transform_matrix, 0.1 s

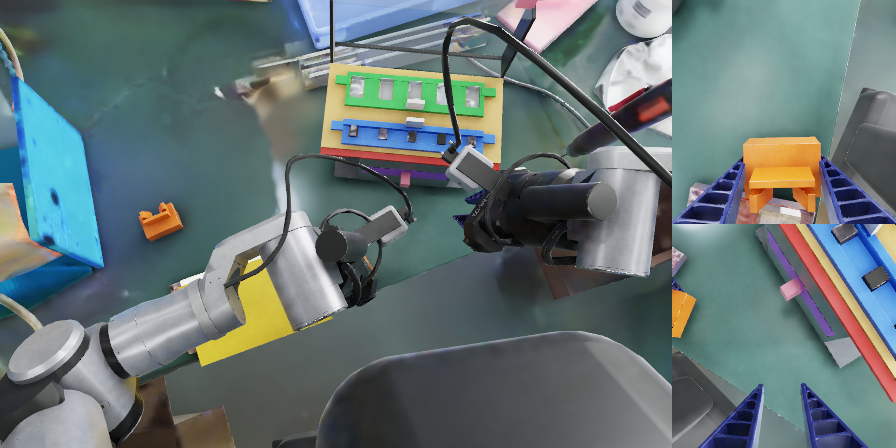R 339 -180 123, 33 33 -88, 71 -70 0, 30. L 297 -22 35, 15 -34 -93, -91 -41 1, 56. Camera 152 36 919, 24 -4 -97, -15 -99 0
right matrix: 0.620 0.710 0.333 0.339 0.627 -0.704 0.334 -0.180 0.472 0.002 -0.882 0.123; gripper: 0.030
left matrix: 0.384 -0.912 0.146 0.297 -0.847 -0.411 -0.337 -0.022 0.368 0.006 -0.930 0.035; gripper: 0.056

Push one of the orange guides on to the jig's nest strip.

right matrix: 0.620 0.710 0.334 0.340 0.626 -0.704 0.334 -0.180 0.472 0.002 -0.882 0.123
left matrix: 0.381 -0.912 0.153 0.298 -0.844 -0.410 -0.345 -0.024 0.378 0.002 -0.926 0.031; gripper: 0.040
